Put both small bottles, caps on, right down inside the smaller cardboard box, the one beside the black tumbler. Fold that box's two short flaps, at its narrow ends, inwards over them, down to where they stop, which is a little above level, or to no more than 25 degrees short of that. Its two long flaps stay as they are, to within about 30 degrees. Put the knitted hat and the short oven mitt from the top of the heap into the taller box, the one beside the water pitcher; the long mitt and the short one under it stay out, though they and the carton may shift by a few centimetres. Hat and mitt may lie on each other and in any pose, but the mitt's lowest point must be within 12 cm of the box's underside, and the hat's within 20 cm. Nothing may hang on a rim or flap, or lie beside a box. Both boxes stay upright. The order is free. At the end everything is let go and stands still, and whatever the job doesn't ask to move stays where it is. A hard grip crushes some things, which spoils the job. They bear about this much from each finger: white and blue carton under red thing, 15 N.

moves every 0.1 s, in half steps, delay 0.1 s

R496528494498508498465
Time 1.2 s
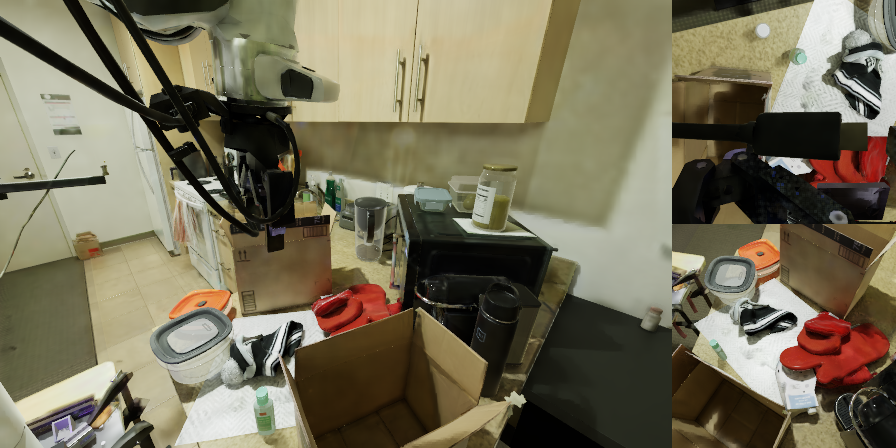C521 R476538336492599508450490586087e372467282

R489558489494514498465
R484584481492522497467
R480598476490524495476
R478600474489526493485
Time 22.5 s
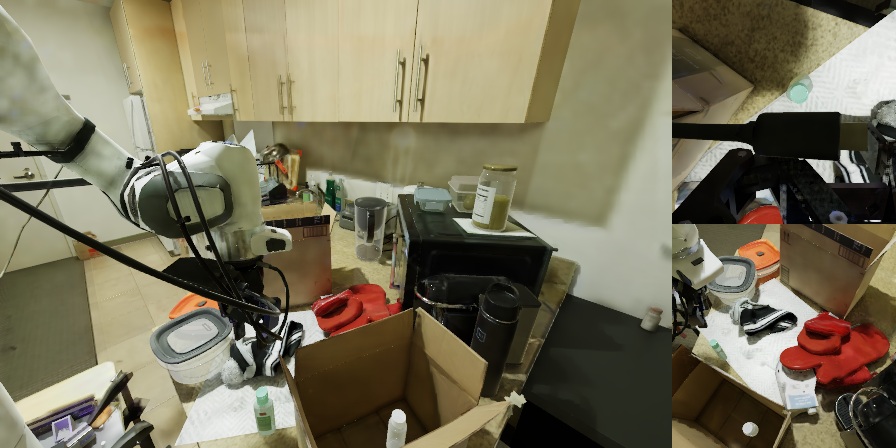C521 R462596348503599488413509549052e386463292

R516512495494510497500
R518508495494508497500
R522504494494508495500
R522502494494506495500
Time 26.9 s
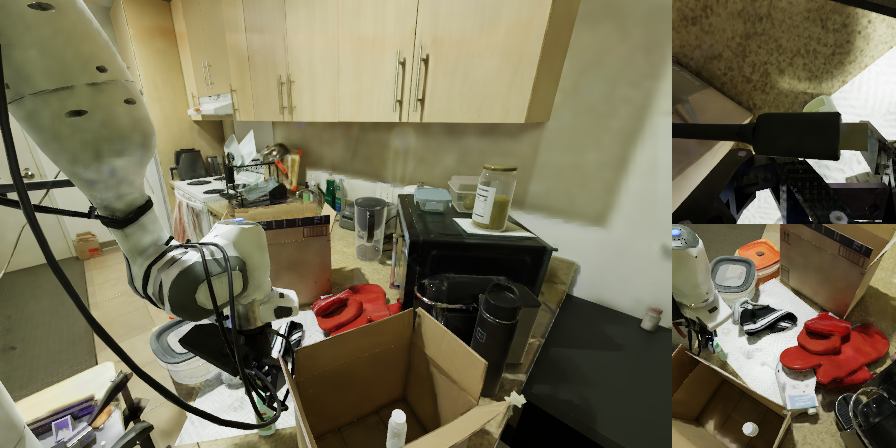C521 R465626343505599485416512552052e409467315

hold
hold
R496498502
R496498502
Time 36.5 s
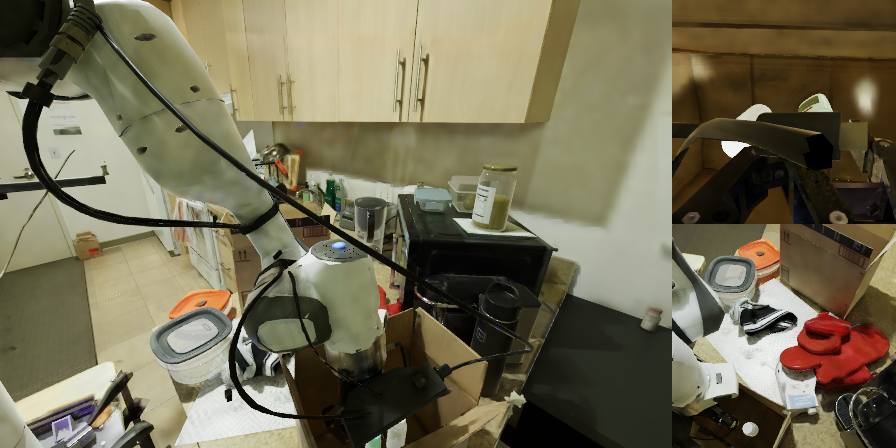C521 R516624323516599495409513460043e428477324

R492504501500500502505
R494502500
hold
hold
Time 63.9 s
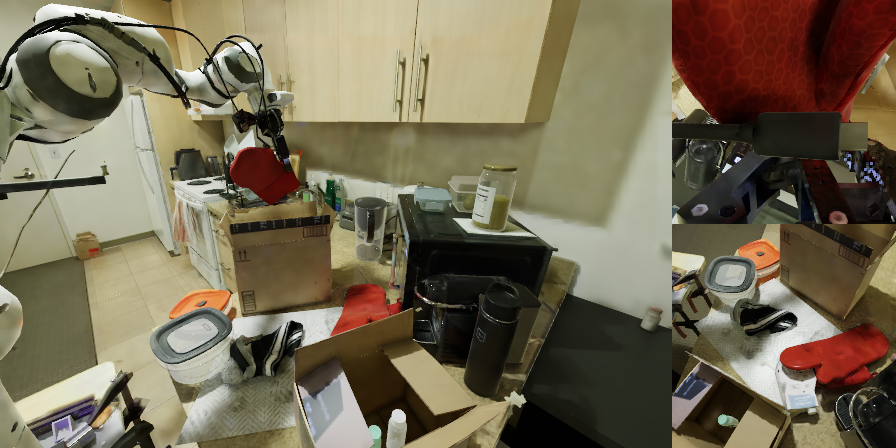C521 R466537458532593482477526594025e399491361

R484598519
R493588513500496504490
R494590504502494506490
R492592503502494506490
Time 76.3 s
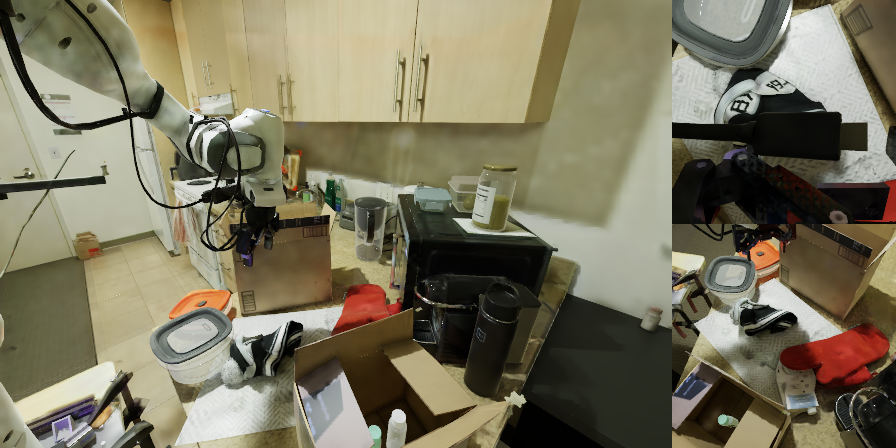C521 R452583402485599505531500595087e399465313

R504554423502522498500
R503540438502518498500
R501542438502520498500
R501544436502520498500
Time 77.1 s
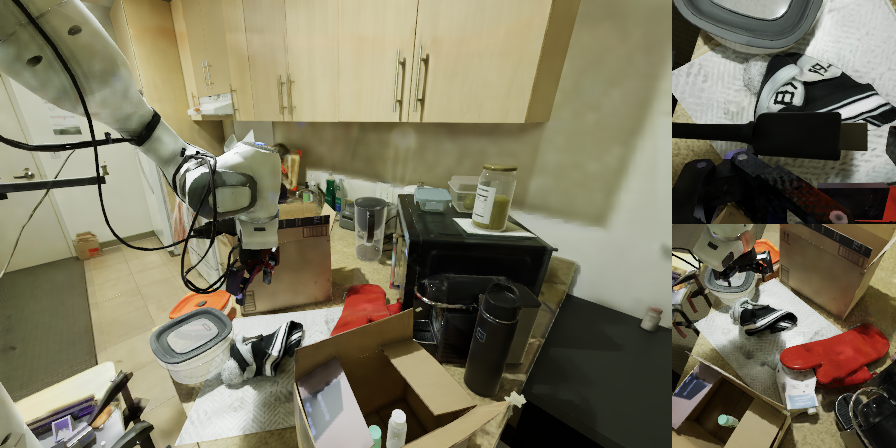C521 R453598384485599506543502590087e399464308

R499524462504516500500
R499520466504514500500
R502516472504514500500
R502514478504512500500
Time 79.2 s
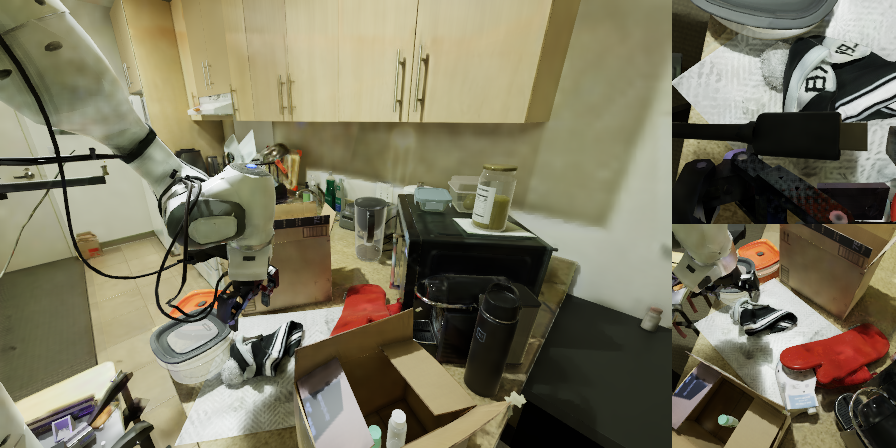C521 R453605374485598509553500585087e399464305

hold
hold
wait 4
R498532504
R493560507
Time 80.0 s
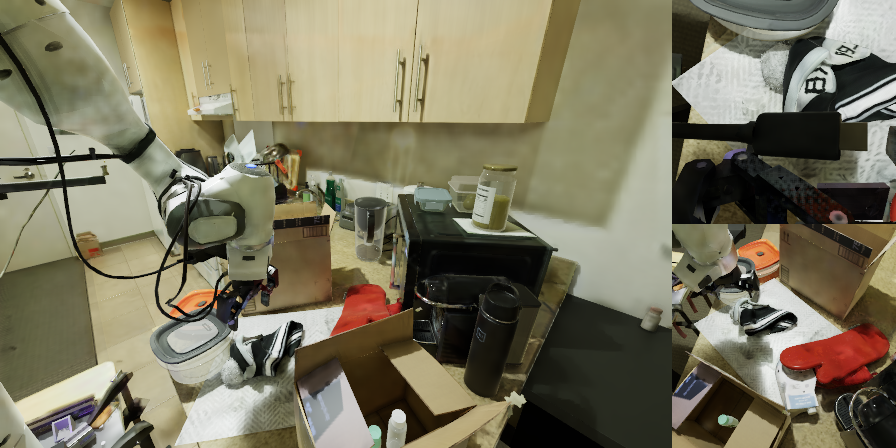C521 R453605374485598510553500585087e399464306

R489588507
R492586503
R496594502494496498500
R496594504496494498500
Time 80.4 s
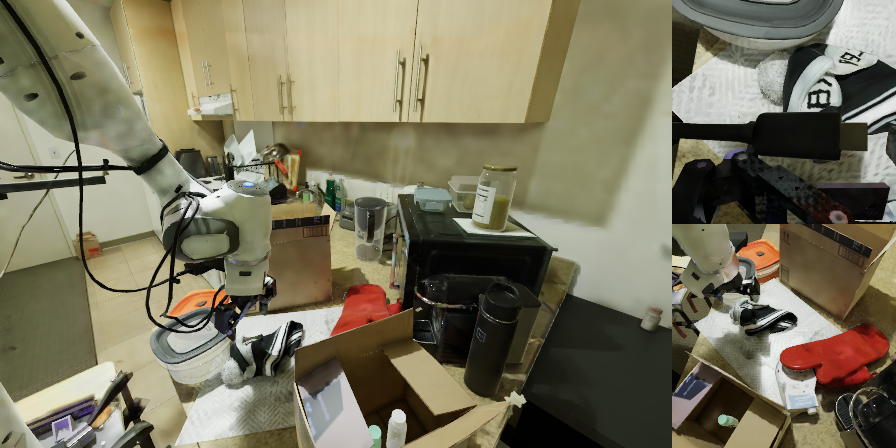C521 R450614375485598511555499583087e401465314

R497590510496494498500
R499574510496494498500
R503566512496494498500
R503558514498494500500
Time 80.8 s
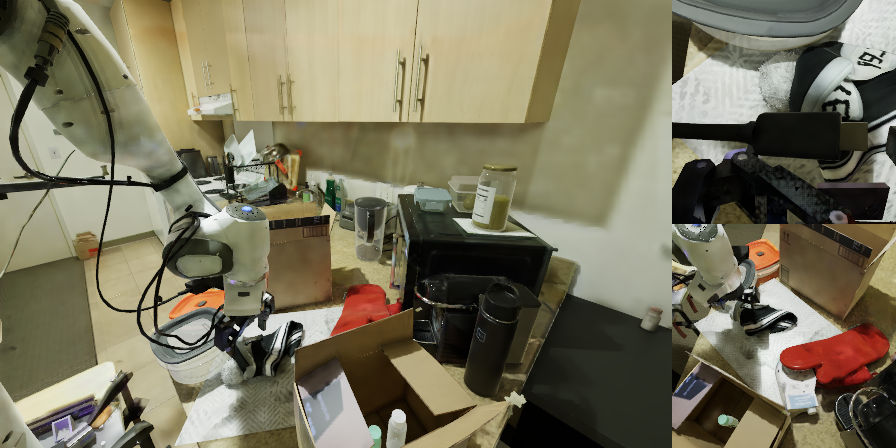C521 R448625375486598510556500583087e403469327

R503552512500494500500
R503546510500494500500
R505540508
R505534508
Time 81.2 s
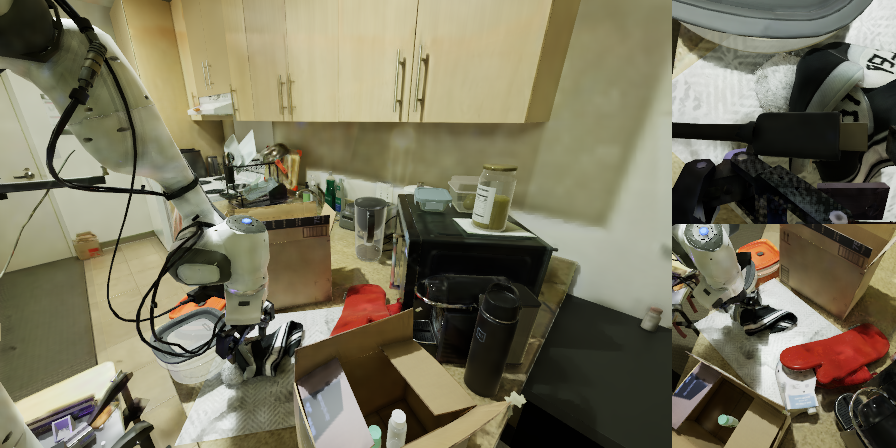C521 R448631376486599509555500583087e404472334

R503532510
R503530510
R501530508
R501526508
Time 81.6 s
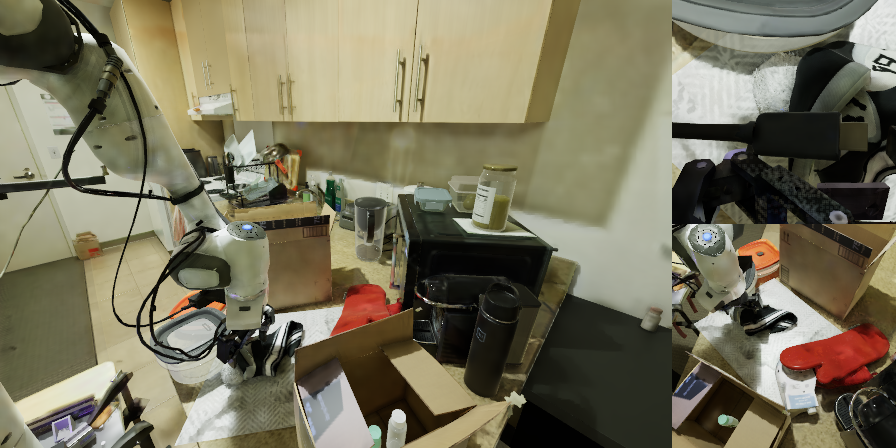C521 R447635377486599509555500584087e405474338

R503522508
R503516508
R503512508
R502510506
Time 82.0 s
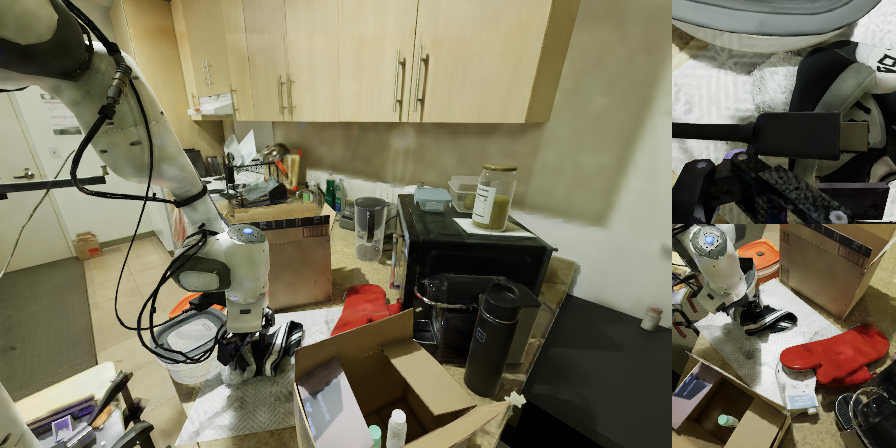C521 R447636377487599508555500584087e406475340

R502510506
R502508504
R502506504
R500504502
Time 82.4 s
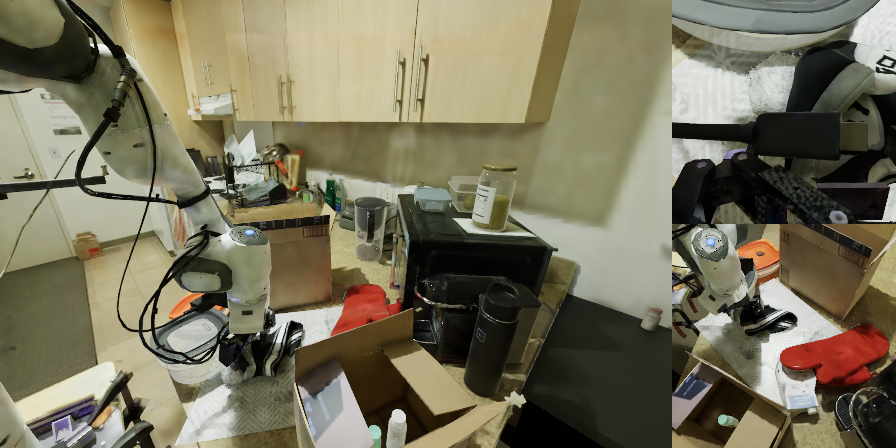C521 R448637377486599509554500584087e407476340

hold
hold
hold
hold
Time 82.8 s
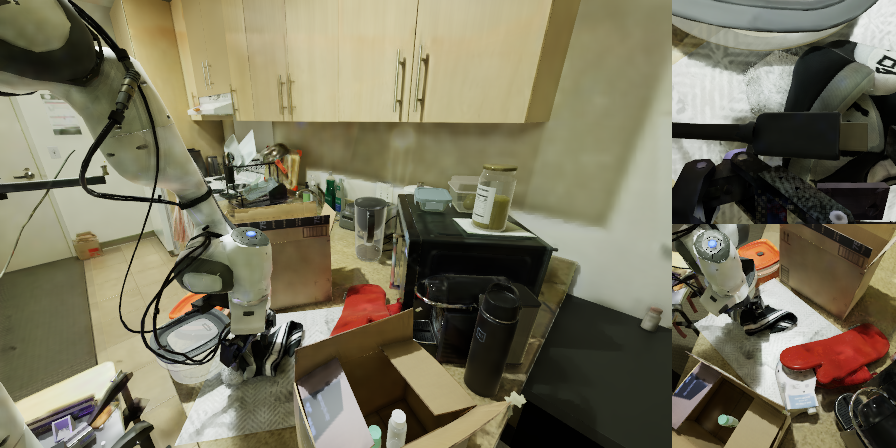C521 R448638378486599509553500585087e407476341

hold
R498498500500500502460
R498498500500500502460
R498498500500500502460
R498498498500500502460
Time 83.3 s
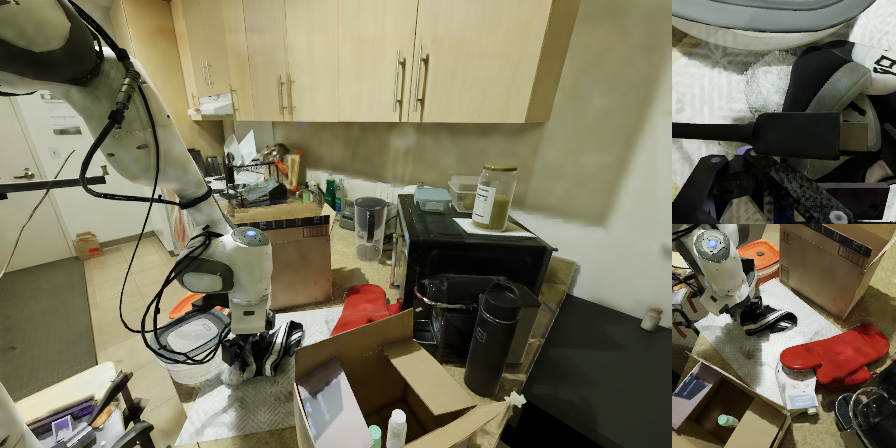C521 R448638378486599509553500585072e407476341

R493502491498500502460
R491502491498500502460
R493500493498500502460
R493500493498500502460
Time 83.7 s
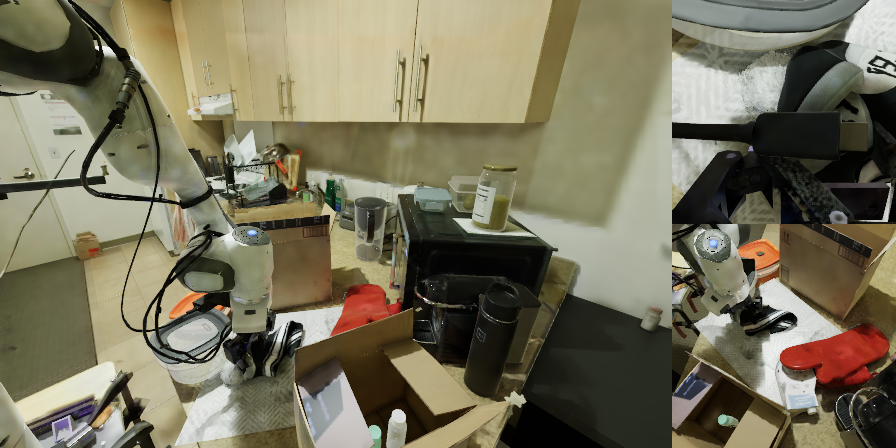C521 R449638378486599509553499585063e407476341

R493500493
R493500493
R493500493
R493502493
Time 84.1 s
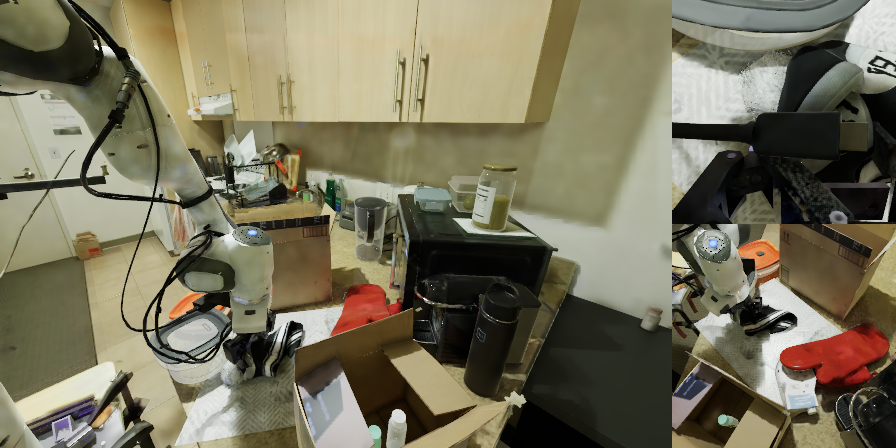C521 R448637378486598510553500585062e407476341

R494452497
R494404498
R491362517500512500490
R492330545504524500490
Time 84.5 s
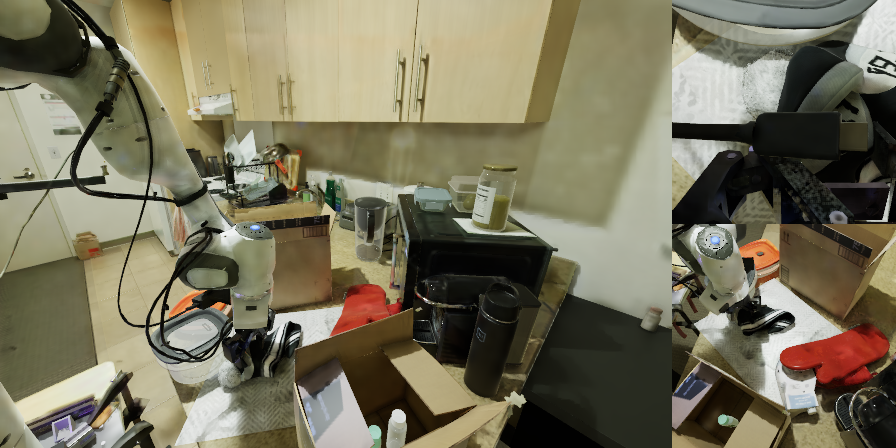C521 R448633376484599505552504585062e406474336

R492360553510524499490
R493356563510526499490
R495354567508530497490
R498340576506534498490
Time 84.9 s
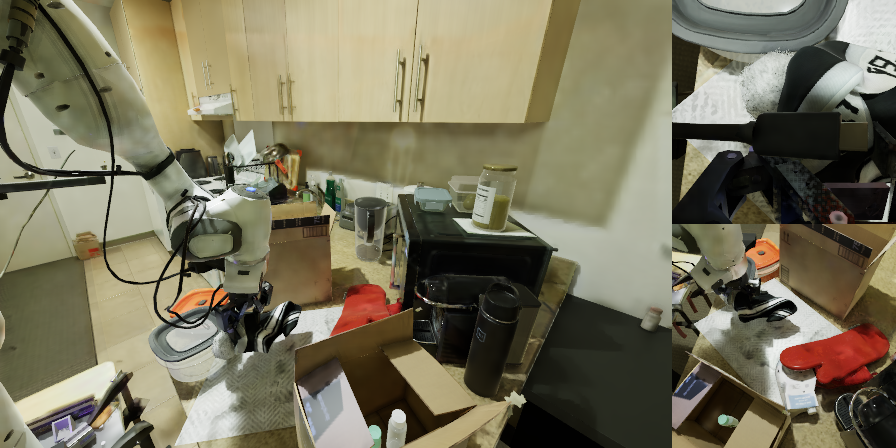C521 R446615380483598506560506580062e401466319

R504370570508528495490
R506362574508528497490
R508356576506530498490
R509338586504534496490
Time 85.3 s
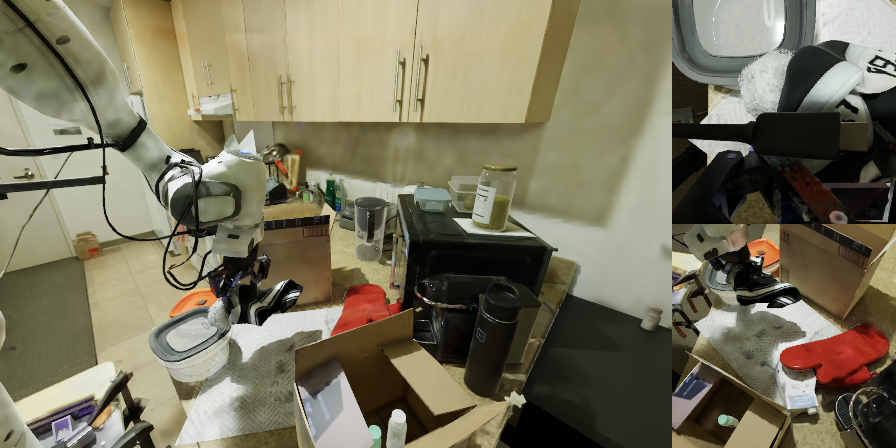C521 R444599386482598507570507572062e398464305

R516370573506528496490
R516362573506528496490
R516358571504532496490
R514338579502536496490
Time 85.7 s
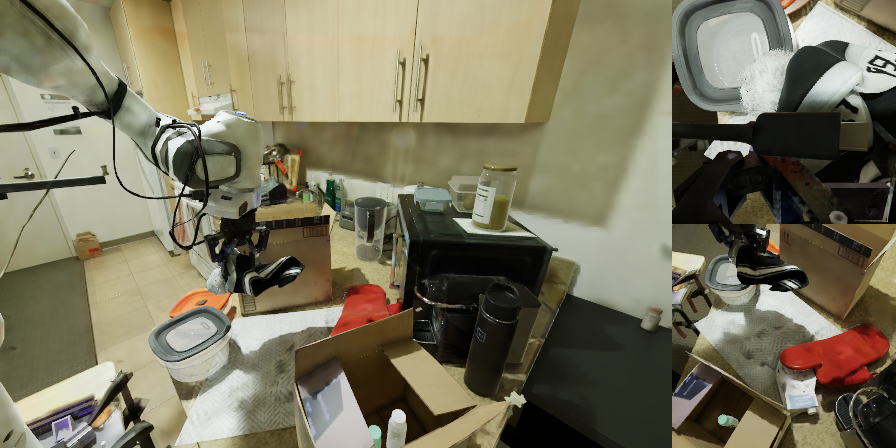C521 R442582394482598509578508562062e395463299

R516368569503526494490
R514362571503528494490
R511364583502532496490
R508352602502536498490
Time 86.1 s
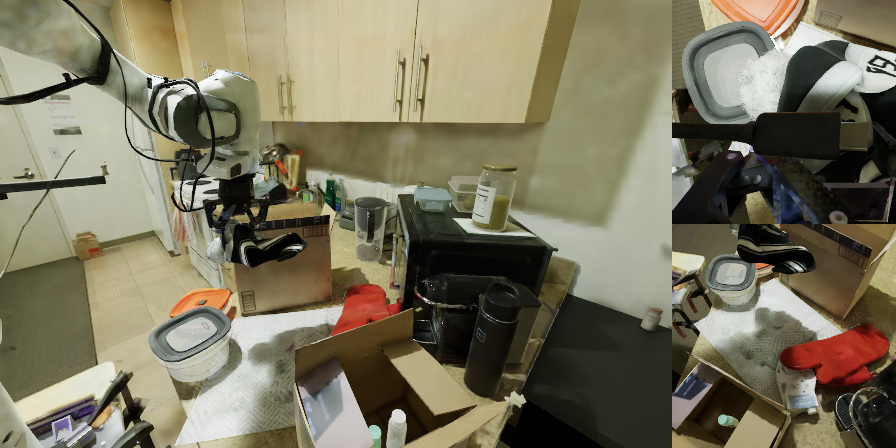C521 R442565400483598510586509551062e393463296

R509382590502528496490
R506412600502526496490
R505440608502526498490
R504450622502526500490
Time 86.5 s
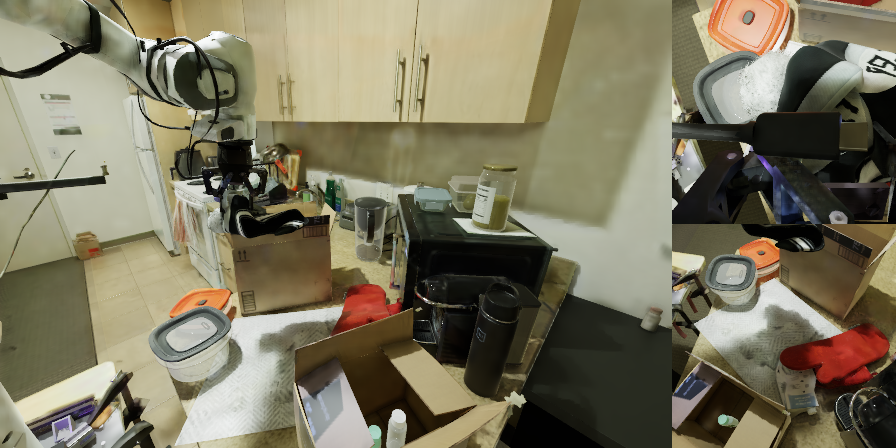C521 R441550409485598511592509539062e393463298

R503458612502522500490
R498466621504520502490
R494470629504522502490
R489472639506524502490
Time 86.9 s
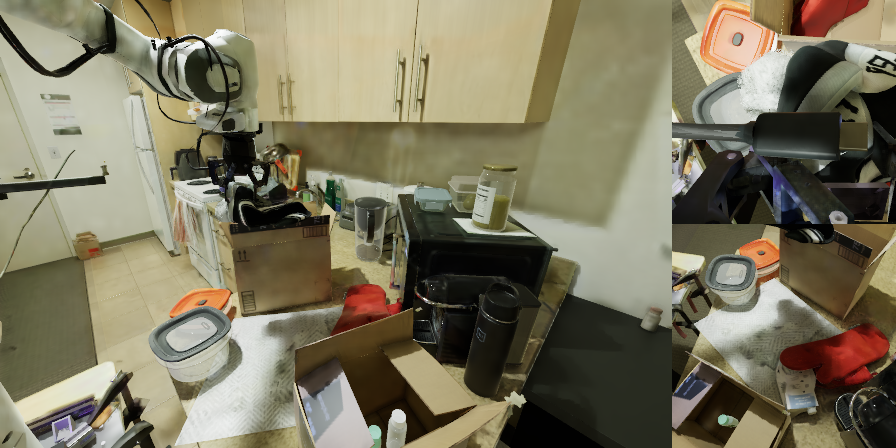C521 R441548419487599510595509529062e394463307

R488474623506520502490
R486476628506518503490
R487476632506520503490
R485474640506522503490
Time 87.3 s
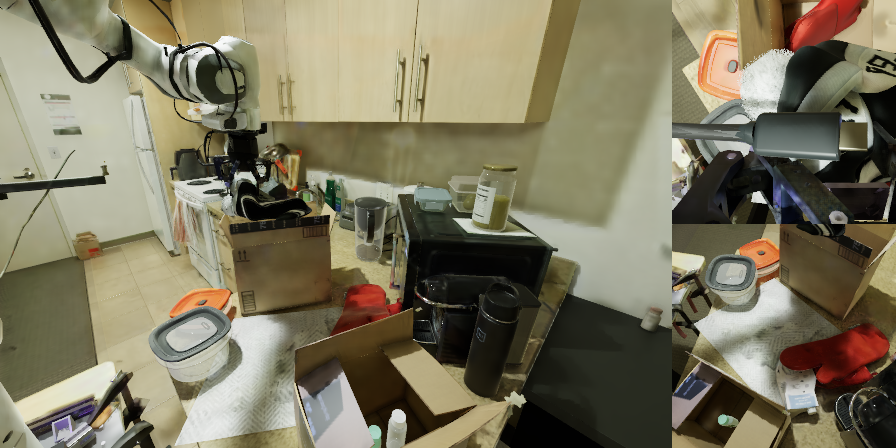C521 R440548431488599511597510521062e396465317

R486476626506518503490
R483478630506512503490
R481478632508508503490
R481494634508506503490
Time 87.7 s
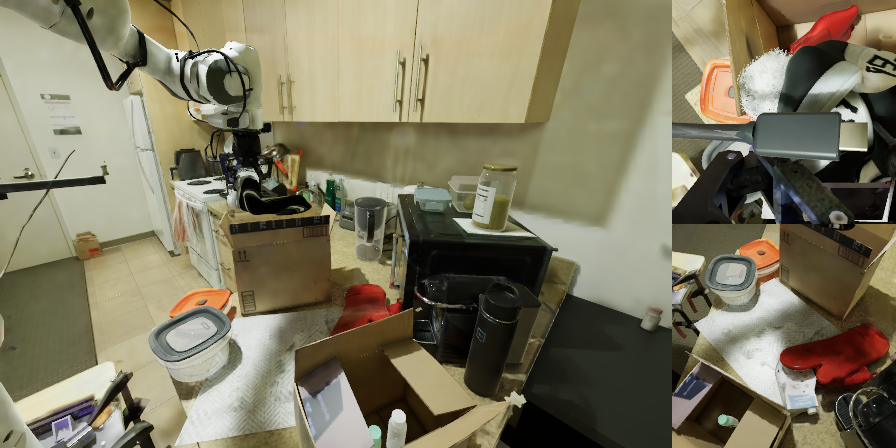C521 R438547443488599511599510514062e397468326

R481514632508504503490
R483542608508504503490
R487564583508504501490
R491556567510504501490
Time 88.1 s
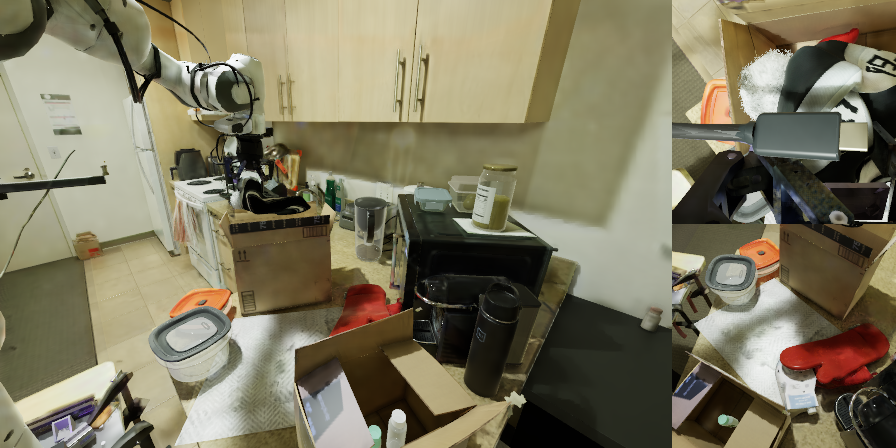C521 R437553453488599510599511513062e399472336

R499558558510504505490
R502560552511504509490
R506564548511502511490
R516572549511502513490
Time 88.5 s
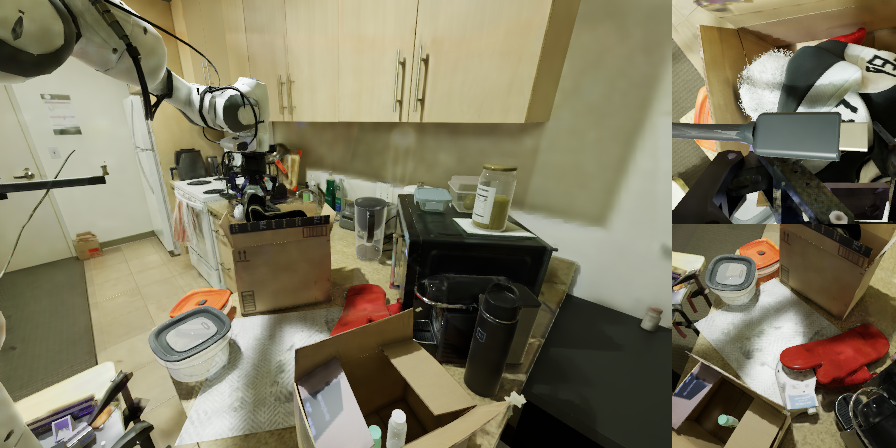C521 R437564455486599507599513511062e400475342

R524576548511500515490
R528582548510500519490
R526564548509500515490
R526564552509500515490
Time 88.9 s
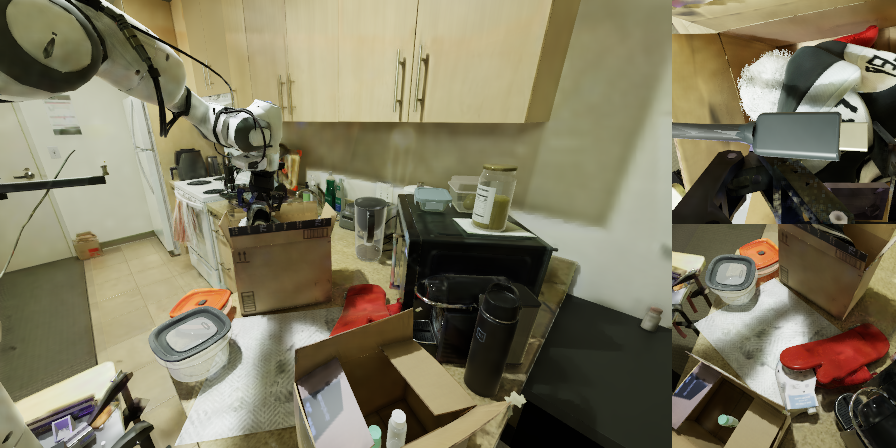C521 R440577455479598506597520510062e403479347

R527564556509500515490
R527568558509498517490
R524558554509498515490
R522554554509498515490
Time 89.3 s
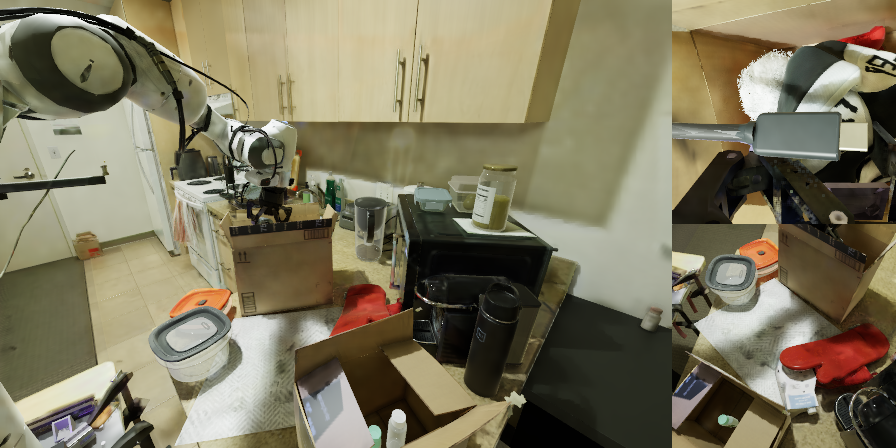C521 R444588456473596505596526509062e408485353

R518542553509498515490
R514532553509498513490
R512524553511498513490
R508516553511498511490
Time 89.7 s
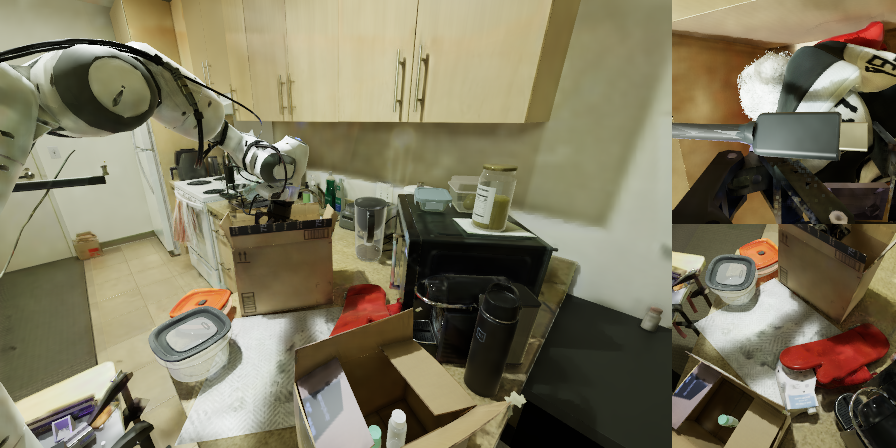C521 R447598457468595503595532508062e412491358

R506510552511498509490
R504506550511500509490
R504504548513500509490
R504504548513500509490
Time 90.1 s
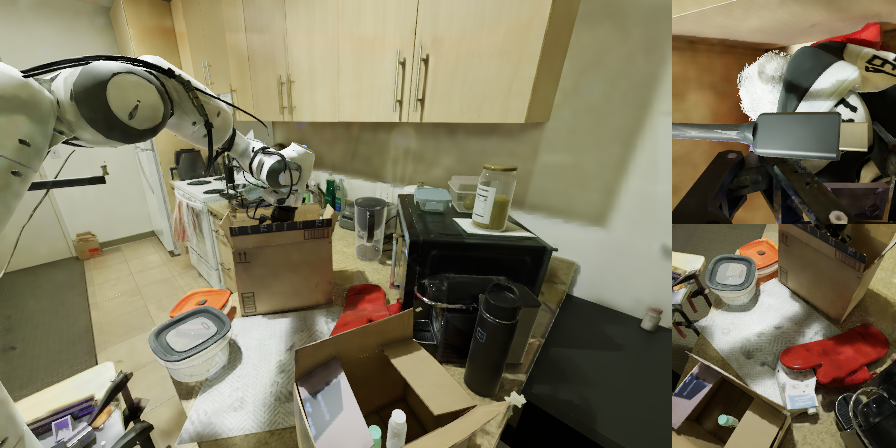C521 R449602458466594503594534508062e414495360

R504504546513500509490
R504502546513498507490
R502496546513498507490
R500492544512498505490
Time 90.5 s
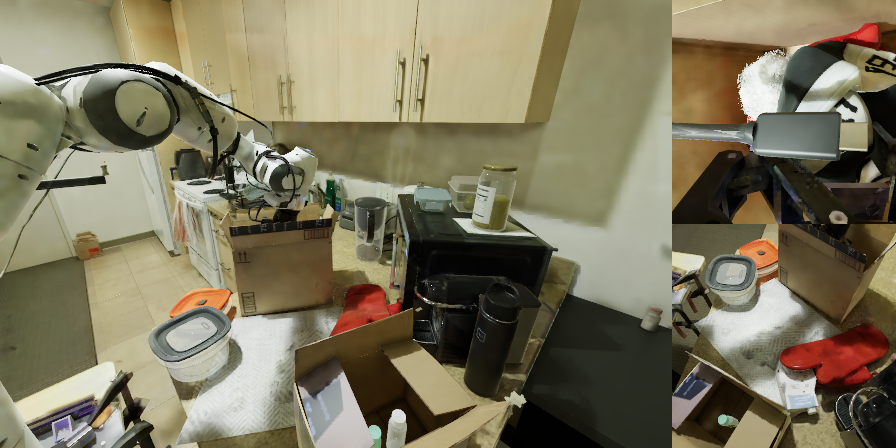C521 R449604458464593503593536508062e416497361

R499490542512500505490
R497490542512500505490
R497488542512500505490
R499490536510500503490
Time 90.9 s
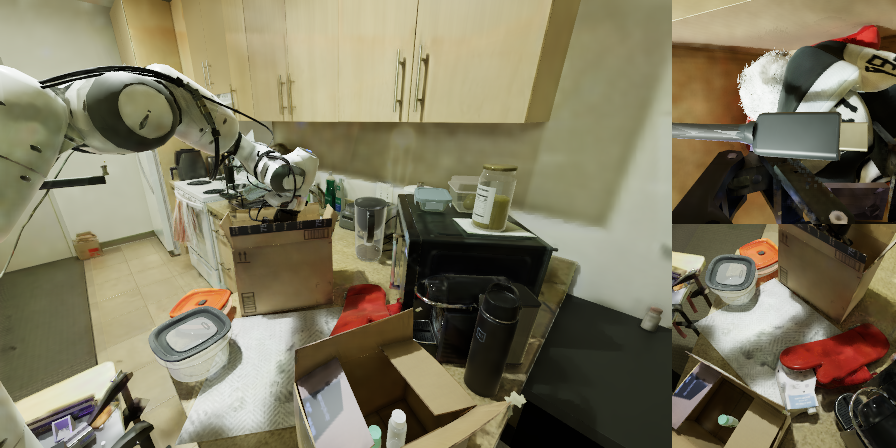C521 R449603460463593504593537509062e416498361

R500494526506500502490
R501500516
R501500508
hold
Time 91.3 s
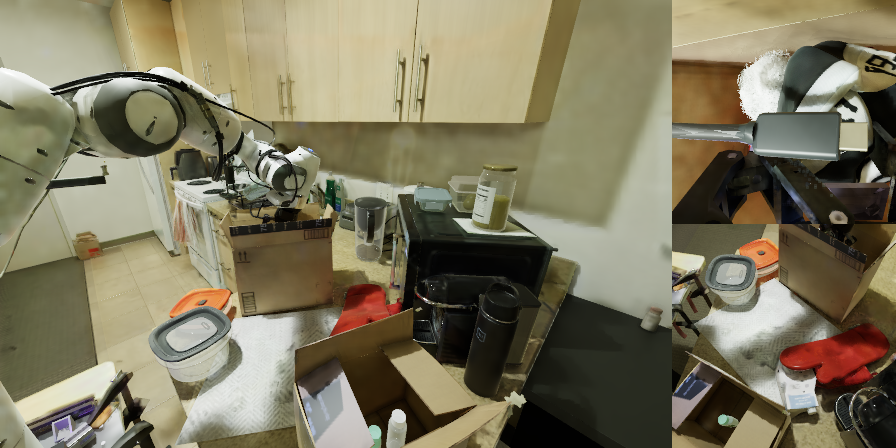C521 R449603463462592507592538510062e417499362

hold
hold
hold
R500500498500500500527
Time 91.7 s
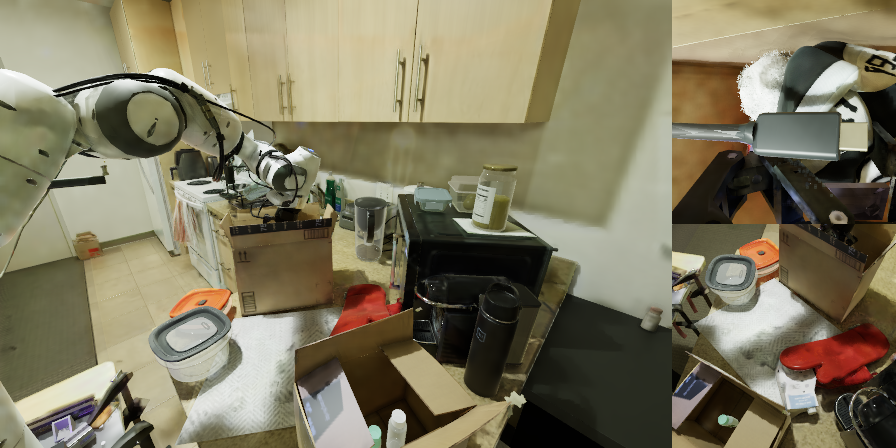C521 R449603464462592507592537510062e417499362

R500500498500500500527
R500500498500500500527
R500500498500500500520
R500502496500500500511
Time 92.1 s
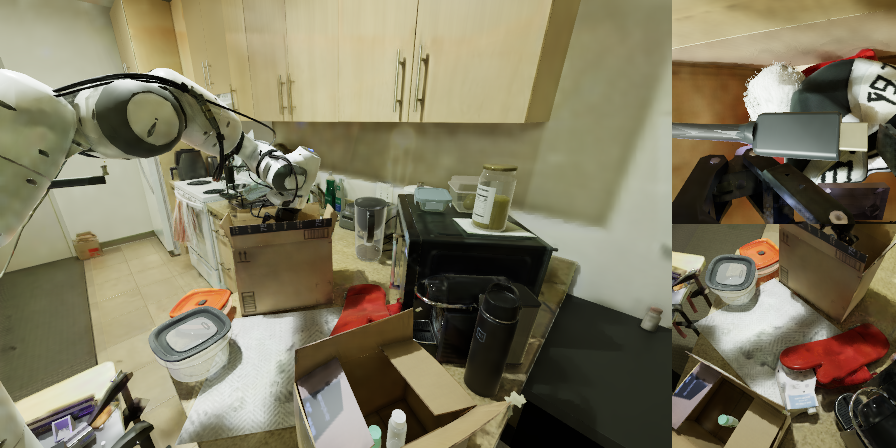C521 R449602464462592507592537510081e417499362

R500502496
R500502496
R500502496
R500502496
R500502496
R500502496
R500502496
hold
R498460498
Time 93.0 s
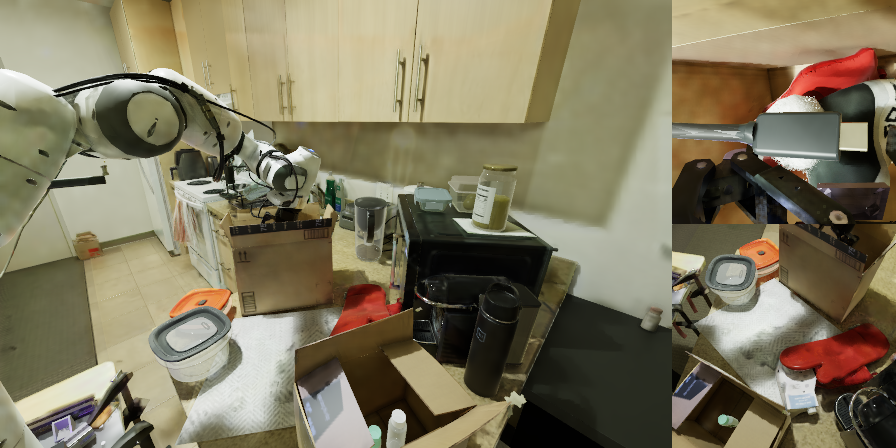C521 R449603464462592507592538510087e417499362

R500418500
R498380500
R498354496
R501348492496502494500
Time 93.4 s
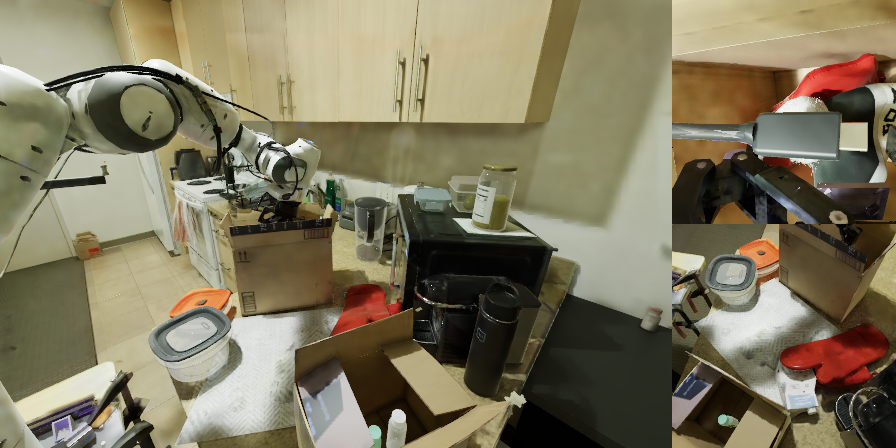C521 R449594465461592509592538512087e416497360

R503352490491504489500
R507360487488506481500
R507364489486506477500
R505368492486506473500
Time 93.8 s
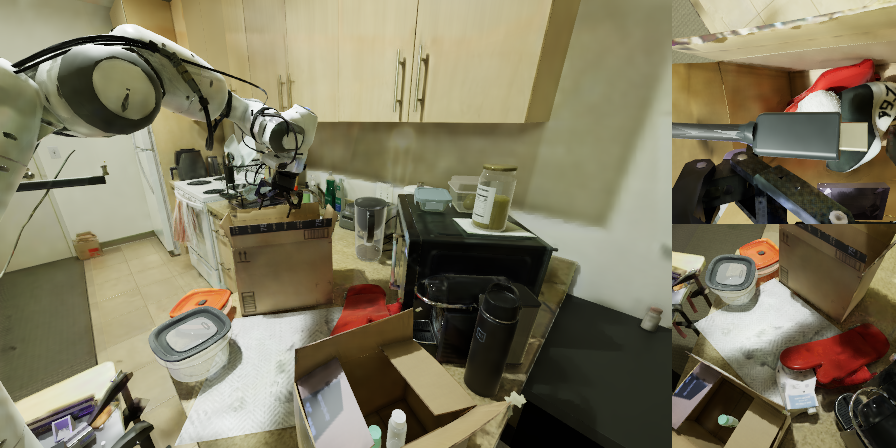C521 R449572465464593510593535513087e414490356

R505368492486506473500
R505408494488508479500
R507446493491508485500
R511482493491508489500
